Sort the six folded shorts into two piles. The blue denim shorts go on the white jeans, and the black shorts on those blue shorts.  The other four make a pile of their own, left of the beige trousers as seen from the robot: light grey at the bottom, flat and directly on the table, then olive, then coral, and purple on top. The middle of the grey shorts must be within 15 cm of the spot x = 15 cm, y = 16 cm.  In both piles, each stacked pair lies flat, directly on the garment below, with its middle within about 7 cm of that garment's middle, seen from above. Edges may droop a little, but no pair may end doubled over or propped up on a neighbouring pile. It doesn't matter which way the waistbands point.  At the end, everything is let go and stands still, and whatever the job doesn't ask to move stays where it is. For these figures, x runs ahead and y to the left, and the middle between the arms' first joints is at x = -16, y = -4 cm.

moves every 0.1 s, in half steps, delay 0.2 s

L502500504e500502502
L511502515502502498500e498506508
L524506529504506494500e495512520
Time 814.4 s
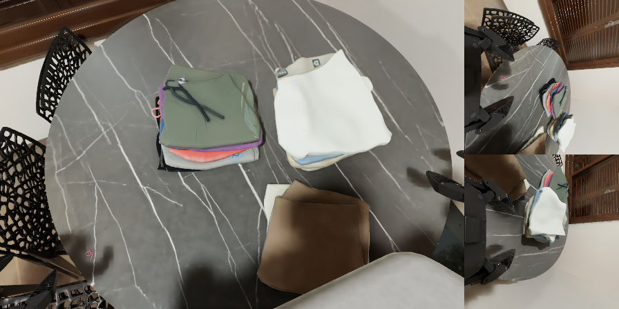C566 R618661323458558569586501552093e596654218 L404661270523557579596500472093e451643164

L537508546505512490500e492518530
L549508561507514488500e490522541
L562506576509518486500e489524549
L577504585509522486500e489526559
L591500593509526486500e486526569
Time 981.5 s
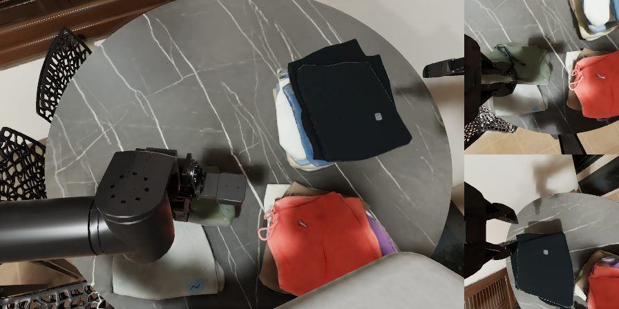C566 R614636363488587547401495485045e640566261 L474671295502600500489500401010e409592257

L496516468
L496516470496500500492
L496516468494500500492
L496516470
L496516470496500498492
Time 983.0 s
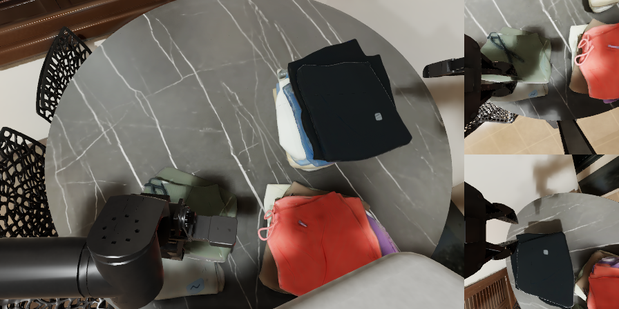C566 R614636363488587547401495485045e640566261 L472683275504600493489493401010e405599249

L496516470494500500492
L496518468494500500492
L496518468
L496518466494500500492
L496516466492500500492
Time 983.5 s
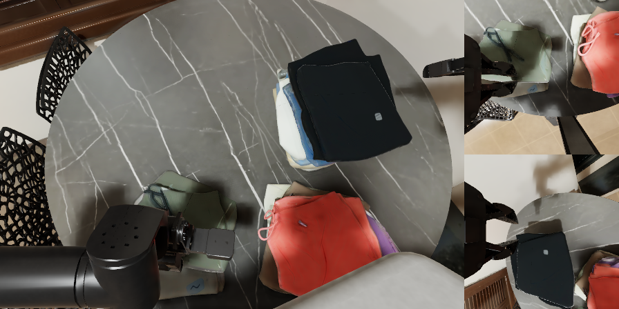C566 R614636363488587547401495485045e640566261 L471686270504599491489491401010e404600247

L496516468
L496518466
L496518464494502500492
L496516466494500500492
L496516468494500500492
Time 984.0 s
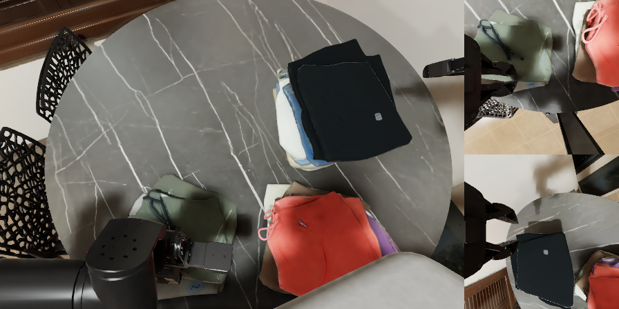C566 R614636363488587547401495485045e640566261 L470690263504599488489489401010e403603244

L496516466
L496518466494500500492
L496518466494500500492
L496518466
L496516468496500500492
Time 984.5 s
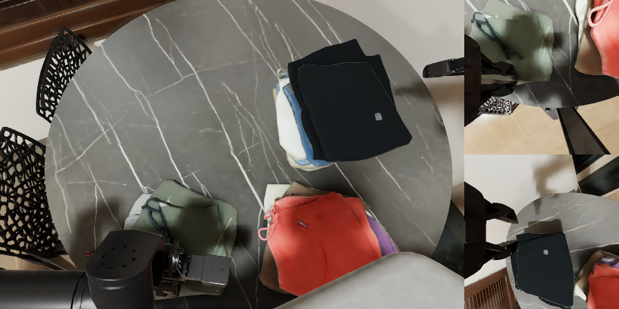C566 R614636363488587547401495485045e640566261 L469694257505599485489486402010e402604241

L497508476494500500520e496494496
L499500488496500500520e496490502
L498490500500500500535
L500486500500500500525
L507450520500500500516
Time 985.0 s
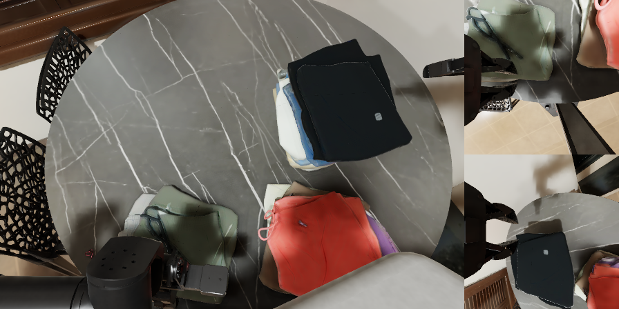C566 R614636363488587547401495485045e640566261 L469696252505598483489484402026e401604240

L513416545500500500506
L522398569
L522398569
L513438545
L505478520
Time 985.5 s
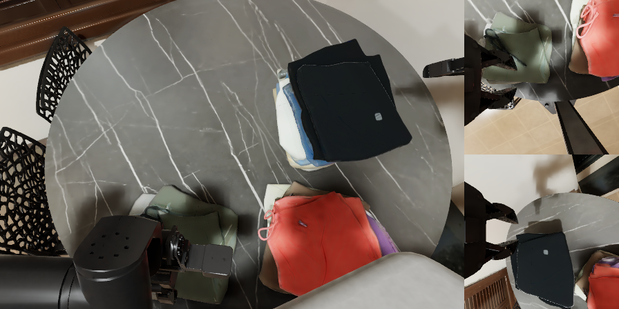C566 R614636363488587547401495485045e640566261 L471680260505598481489482402046e402598245

hold
hold
L506500500498502498500e502500502
L517502511502508496500e506498508
L532502528506516494500e513496521
L550504537508524492500e522494531
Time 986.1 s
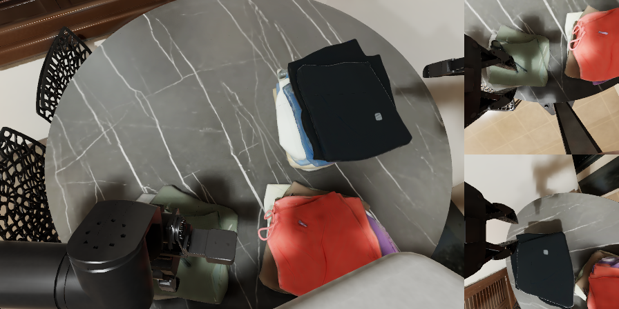C566 R614636363488587547401495485045e640566261 L473675264506598483487484402047e404594249

L563504546511530491500e528490540
L577502551515536489500e535486544
L585502553517542489500e541480548
L591502549517546489500e547476551
L595502546517550491500e551472551
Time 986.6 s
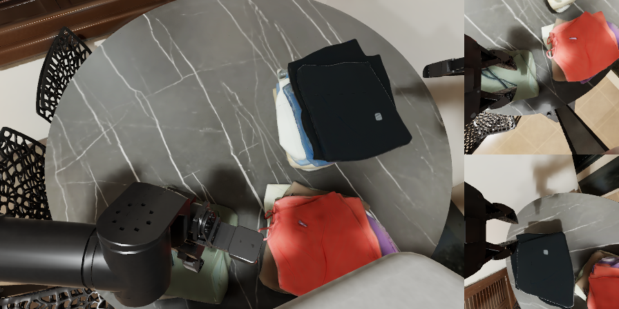C566 R614636363488587547401495485045e640566261 L489675275511599491461496408047e410592257

L594502540519552491500e557468551
L590506531516554493500e559462548
L581508521514556497500e564460544
L571510514514556499500e566458540
L558514507514554501500e564456534
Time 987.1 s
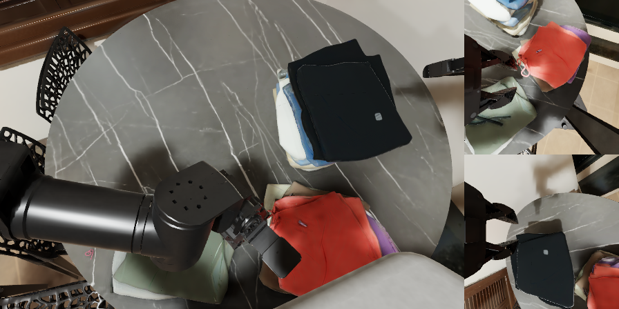C566 R614636363488587547401495485045e640566261 L514675284518598499424514436047e423584269

L544516503512552505500e564456530
L530518498508550508500e563458524
L518518499508546508500e559460517
L508518500506540508500e551464513
L498516500503534510500e546468509
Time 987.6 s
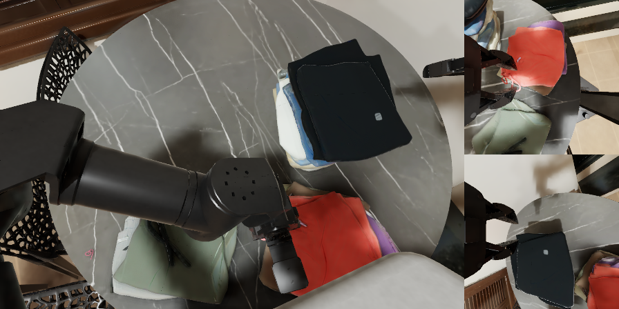C566 R614636363488587547401495485045e640566261 L527679284517599500404516479047e438574276

L494512502504526508500e538474506
L494508502504518506500e528482504
L494506500502512504500e516490503
L498504500500506502500e508496500
hold
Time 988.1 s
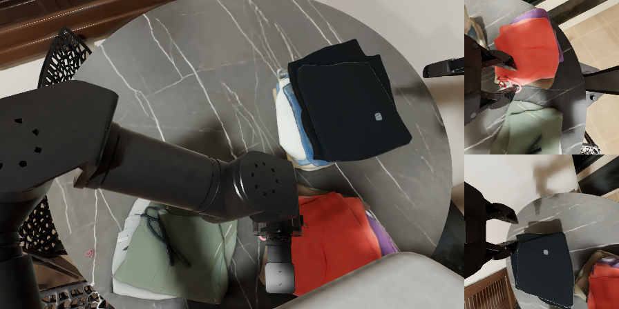C566 R614636363488587547401495485045e640566261 L527681284511599499401511504047e447567278

hold
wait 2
L498500502
L498500506
L496500508
L496500508e482524501
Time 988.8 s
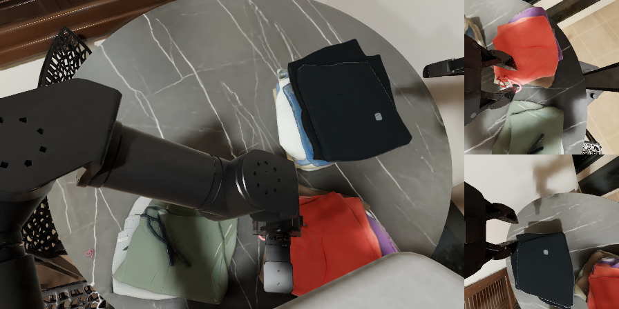C566 R614636363488587547401495485045e640566261 L526682284510600499401510506047e448567278

L496500508e478530501
hold
L500500504
L498500506
L496500508500502502500e488520499
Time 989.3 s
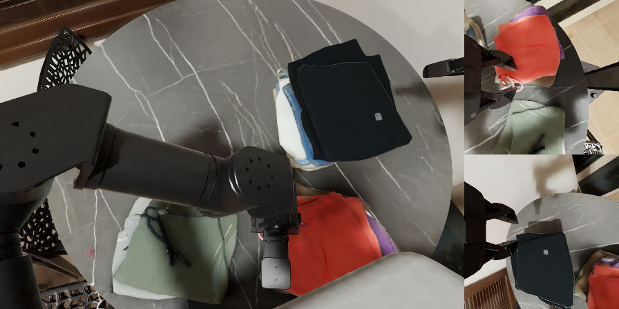C566 R614636363488587547401495485045e640566261 L526682285510600499401510506047e445570278

L496502508e486524499
L500502504
L500502502
L500506502
L500508500
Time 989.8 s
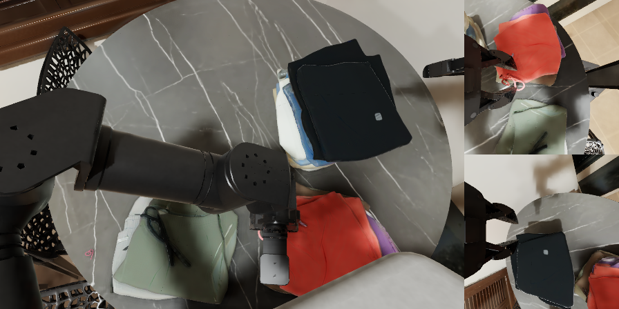C566 R614636363488587547401495485045e640566261 L525682287509600499401509507047e444573278

L500506500e490522499
L500508498e488524499
L500508498
L500508500
L500506502
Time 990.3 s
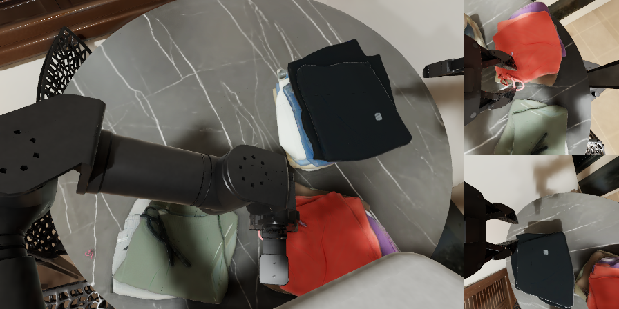C566 R614636363488587547401495485045e640566261 L525684287509600499401509507047e443576278

L498506502
L498508500e492520498
L500510500e490522497
L500508498
L500506500
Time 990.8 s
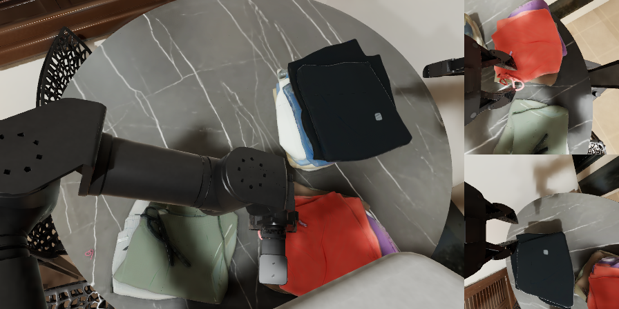C566 R614636363488587547401495485045e640566261 L525685287509600499401509507047e443578278

L500506500
L500508500
L500500500
L500500500
hold
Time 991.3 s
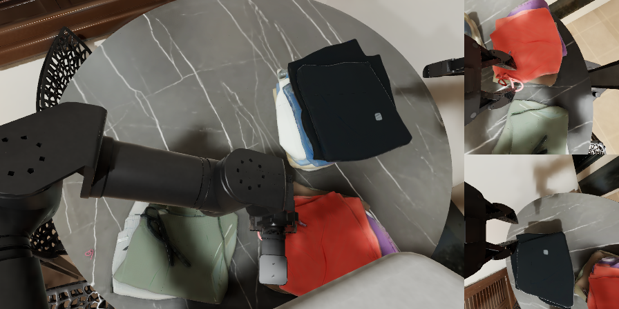C566 R614636363488587547401495485045e640566261 L525686287509600499401509507047e442580278

hold
L500498500500500500460
L500498500500500500460
L498500500500500500462
L498502498500500500481
L504500498500500498490
L504500498500500498490
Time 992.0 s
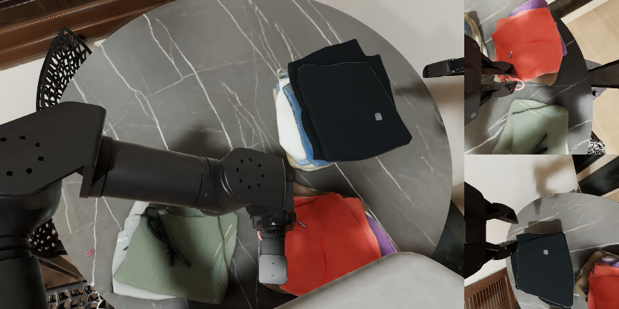C566 R614636363488587547401495485045e640566261 L524686287508600499401508507011e442580278

L504500498500500498490
L504500498
L504500498
L504500498
L500500500
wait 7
L482486499500502502490e488484495
L436448490500506504490e449448479
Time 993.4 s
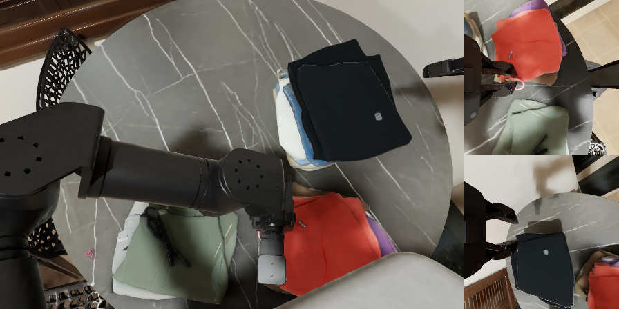C566 R614636363488587547401495485045e640566261 L525686287509600499401509507011e440579277

L391404476500512506490e407412450
L376380459502514504491e386398425
L399388446502514498492e397412414
L437424454502510498492e430444434
L473466480e470476468
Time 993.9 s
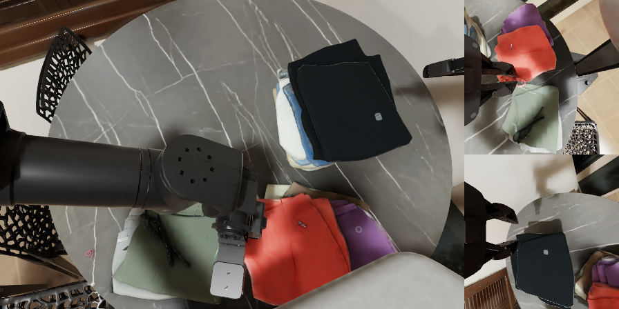C566 R614636363488587547401495485045e640566261 L505668280507600497402508516009e426565269

L492492496
hold
hold
hold
hold
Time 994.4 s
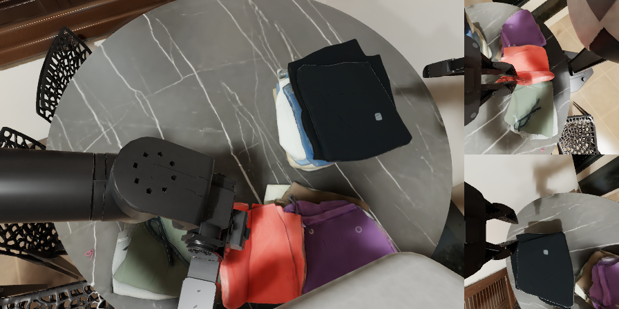C566 R614636363488587547401495485045e640566261 L500661275508600498402508519009e418559262

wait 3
L495502510502498498492e496500496
L482516533504498496492e488500491
L458534562508498492492e481502483
L427550582510496493492e471504474
L391564584510496495492e464504468
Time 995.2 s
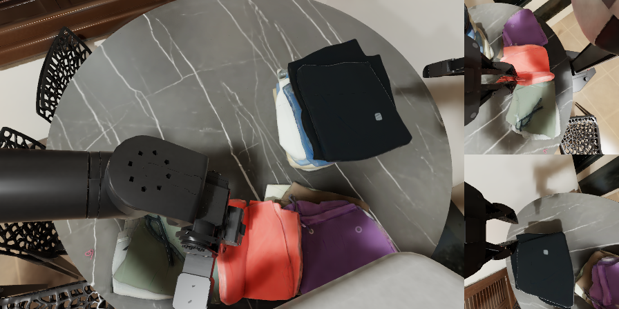C566 R614636363488587547401495485045e640566261 L498663279510599500402510519009e416559260

L358574570508496498492e462506464
L327578546502496504492e460508460
L311576517496498508492e462510460
L310572487489498509492e466510460
L326560464487496509492e472510464
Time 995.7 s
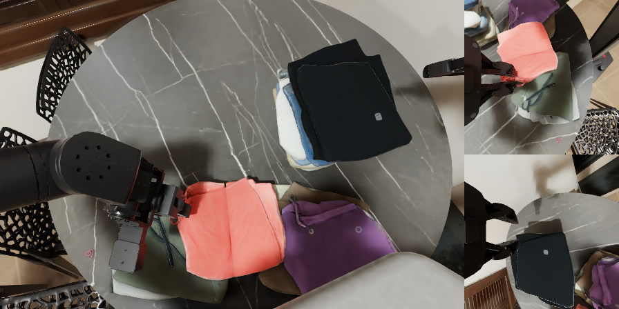C566 R614636363488587547401495485045e640566261 L467680295514599506403512521009e408561252

L360544458488496507492e478506471
L412526467492498506492e487504483
L463510486e494502494
L488502495
L496502498
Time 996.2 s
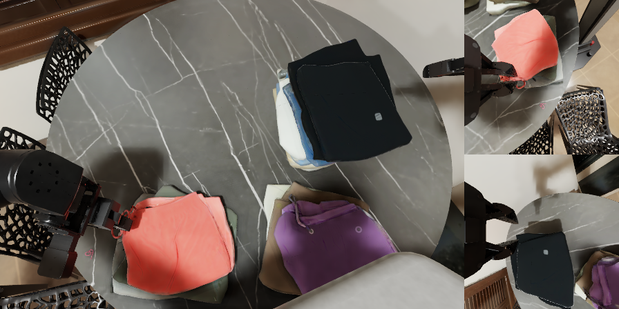C566 R614636363488587547401495485045e640566261 L434691289508600499402508519009e402562245

L496502498
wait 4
L498500500498500500520
L500496500498500500520
L502490500500500500535
L504486500500500500525
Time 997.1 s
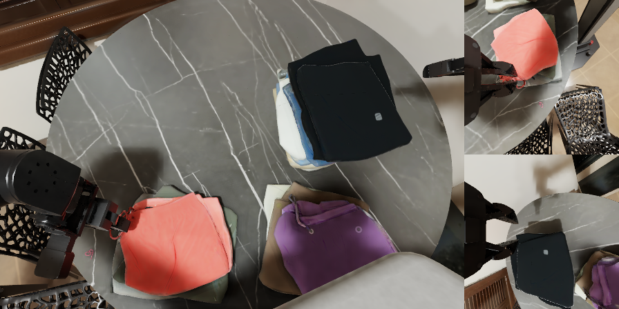C566 R614636363488587547401495485045e640566261 L433691288508600498402508519016e402562245

L522462503500500500516
L540442506500500500506e501478488
L549430511e505472490
L551430513
L549430511
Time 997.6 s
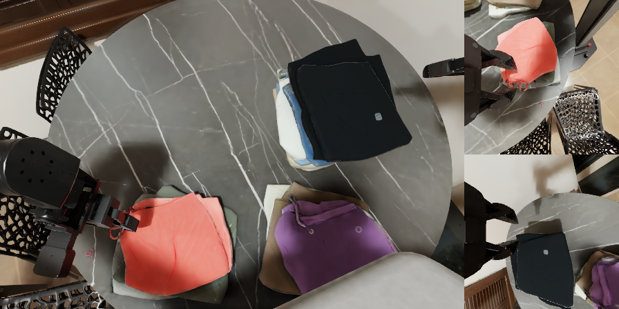C566 R614636363488587547401495485045e640566261 L437683288507600497402507518046e403559244

L549428511
L530456508
L512484507
hold
hold
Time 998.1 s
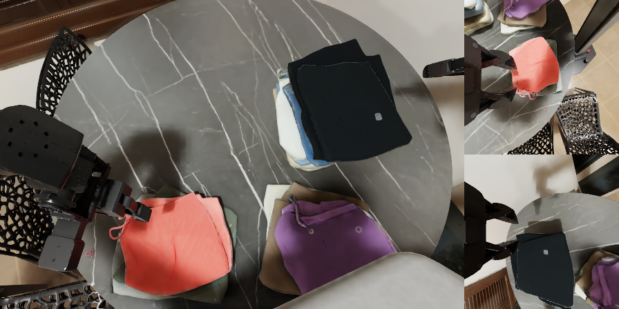C566 R614636363488587547401495485045e640566261 L447669290507600498402508518046e405552243

L508500502e500500500
L519502513504500498500e506500508
L539504526508498496500e511500517
L560506536510496497500e520500529
L580510541510496497500e528504542
L596514544510496497500e535508550
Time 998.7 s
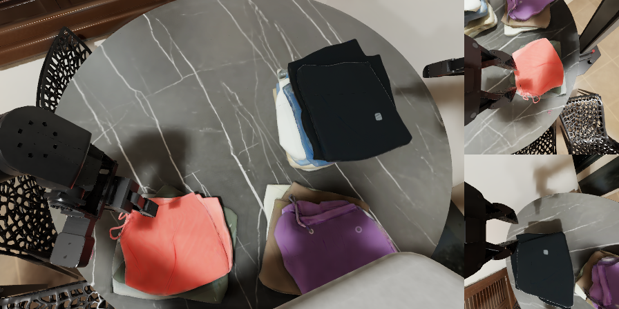C566 R614636363488587547401495485045e640566261 L451670294508600502402508517046e407552246

L610518542510492495500e541514556
L622520535510490495500e547518559
L631522524508490494500e553524561
L636524508504488492500e557530561
L637526494502486492500e561536560
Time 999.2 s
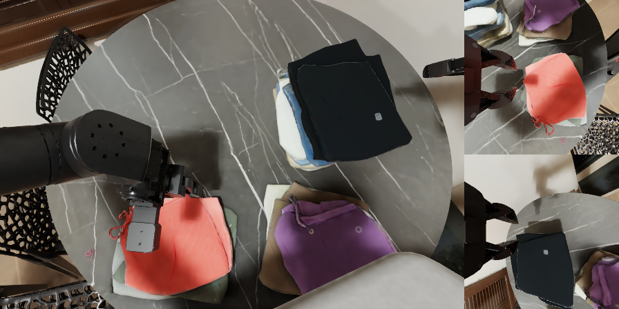C566 R614636363488587547401495485045e640566261 L476674306511599513401510509046e417555258

L634528478498484494500e563542558
L630528462494482494500e567548554
L623526449492482496500e565550548
L610524436490482497500e566552540
L598522428488484497500e562552534
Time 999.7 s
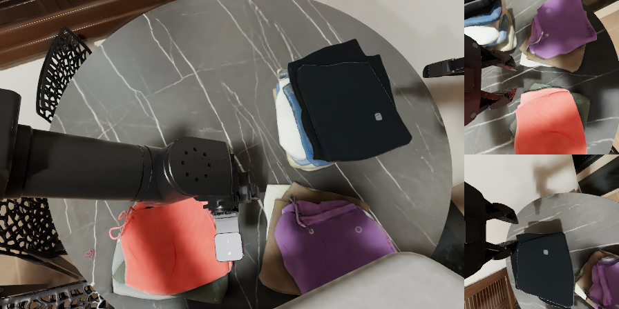C566 R614636363488587547401495485045e640566261 L507680304513598516401514492046e431565272

L585518423486484499500e557548525
L571512424486486499500e553546521
L558508429486488499500e545540515
L544506438488490501500e537532510
L533502452492494502500e530526508
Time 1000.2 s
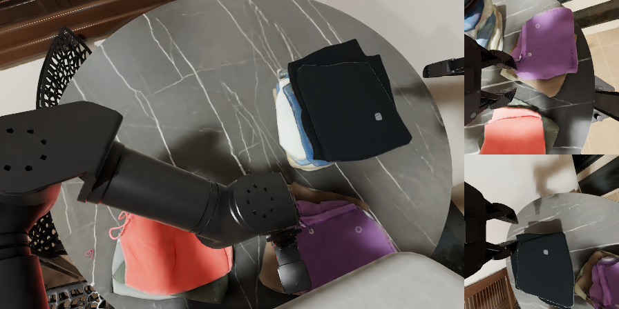C566 R614636363488587547401495485045e640566261 L527685287511599507404512475046e445576279

L522500469496496500500e518516503
L511500487e508506502
L504498494
L504498498
L504498498
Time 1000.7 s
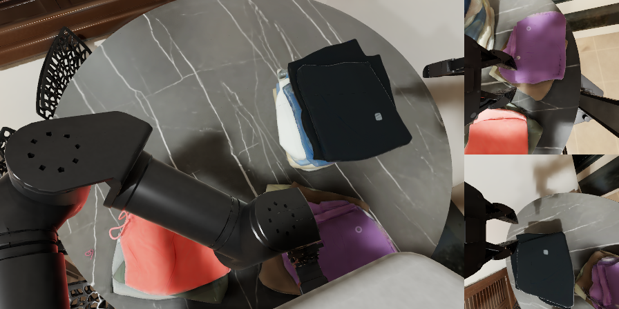C566 R614636363488587547401495485045e640566261 L532686279509600503405510469046e450581280

hold
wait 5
L498500502
L496500506498502500500
L496500508
L491500512
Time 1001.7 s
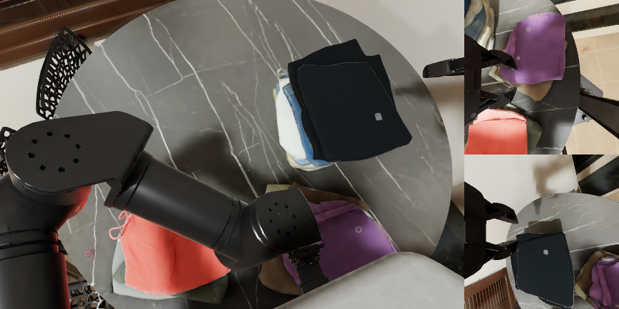C566 R614636363488587547401495485045e640566261 L533686279510599502405510470046e450581280

L491500510e484520497
L492502508e484524497
L496504504
L496502506
L493500510
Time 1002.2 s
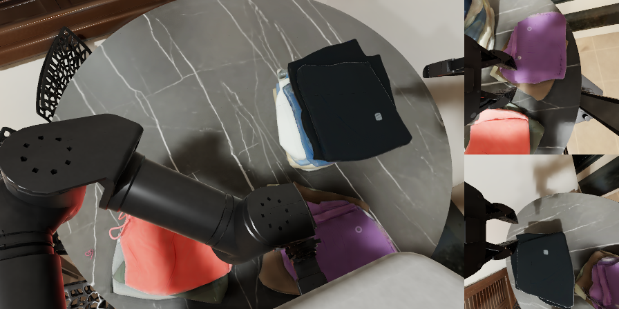C566 R614636363488587547401495485045e640566261 L532686280510599502405510470046e448583280

L493500510
L493502510500502502500e488518495
L494504508e488524495
L498508500
L498508500
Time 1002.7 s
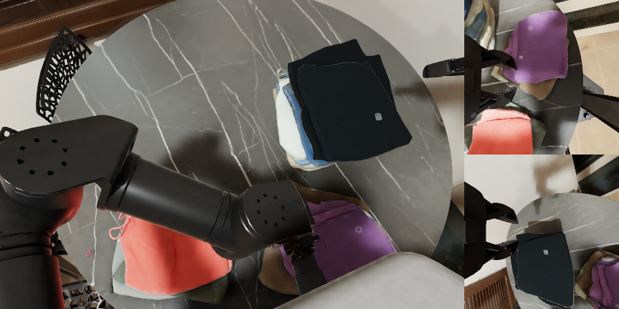C566 R614636363488587547401495485045e640566261 L531686282509600502405509472046e447584279

L498508502
L498508502
L498510502
L498510502e492522496
L498510500e492524496
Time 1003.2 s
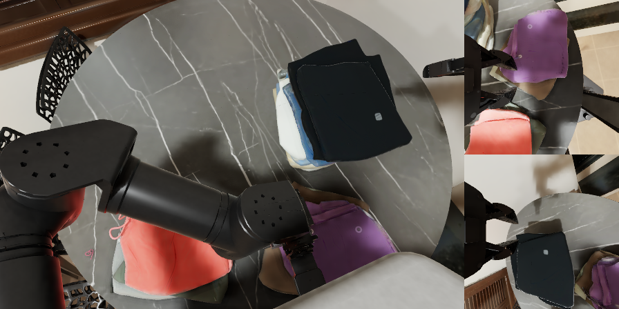C566 R614636363488587547401495485045e640566261 L531687282509600502405509471046e446586279

L498508498
L498508502
L496508504
L496508502
L498510500e494518496
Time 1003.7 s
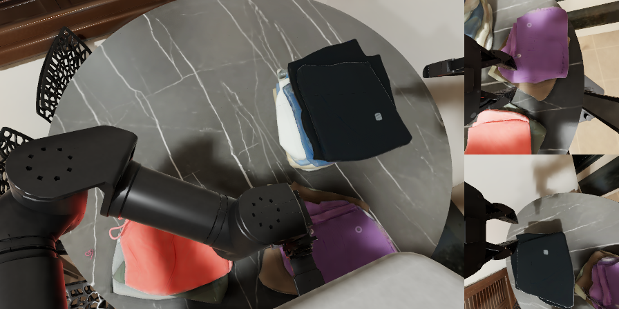C566 R614636363488587547401495485045e640566261 L531689282509600502405510471046e445590279

L498510502e494522496
L496510500
L496508502
L498508502
L496510502
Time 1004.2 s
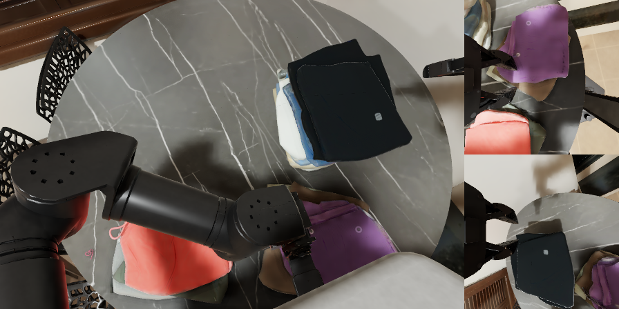C566 R614636363488587547401495485045e640566261 L531691282509600502405510471046e445593278

L498510502
L498508500e494518496
L498508500e494520494
L498510498
L498510500
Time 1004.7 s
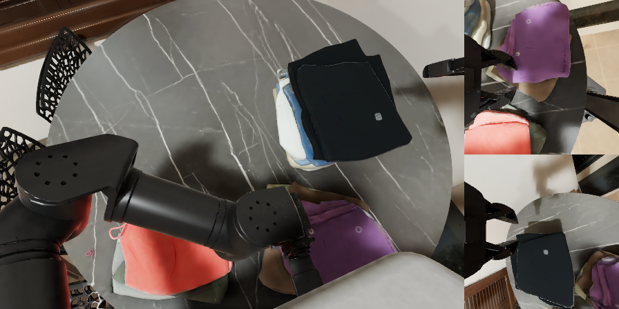C566 R614636363488587547401495485045e640566261 L531692282509600502405510471046e445595278

L496508502
L496510502
L500500500
L500500500
hold
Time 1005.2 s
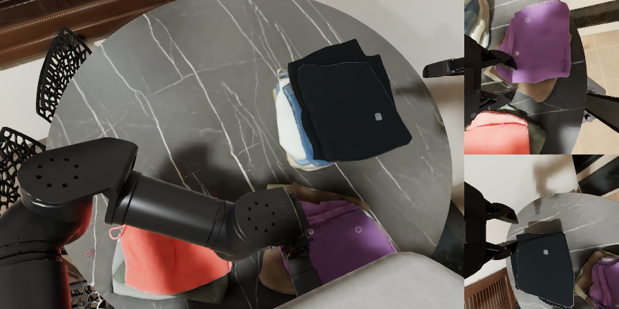C566 R614636363488587547401495485045e640566261 L531694282510600502405510471046e445596277

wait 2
L498500500500500500460
L498500500500500500460
L496502500500500500463
L500498502500500498480
L506494502502500496491
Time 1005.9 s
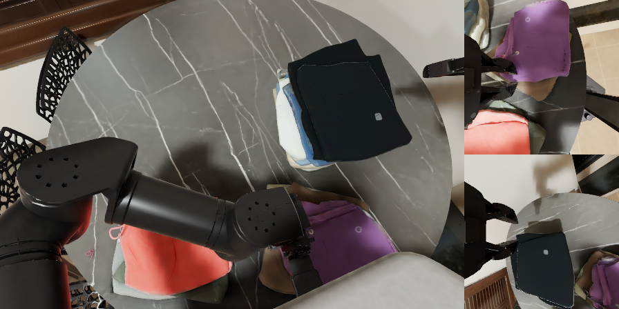C566 R614636363488587547401495485045e640566261 L530693281508600501405508471016e445596277

L504496502502500496492
L504496502500500498492
L502498502
L502502502
L502506502
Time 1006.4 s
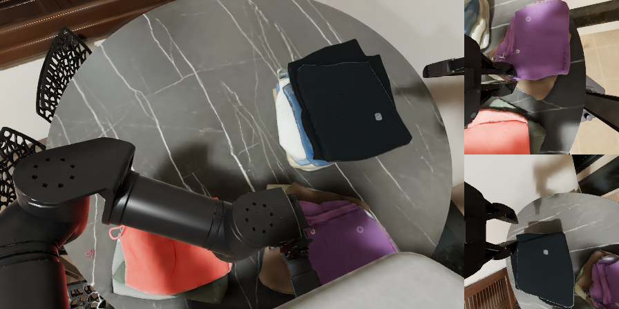C566 R614636363488587547401495485045e640566261 L530693281509600501405509471009e444596277

L500500500
L500500500
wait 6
L496496504e496496500
L481486511498504502492e482488497
L461470520496508504492e462474492
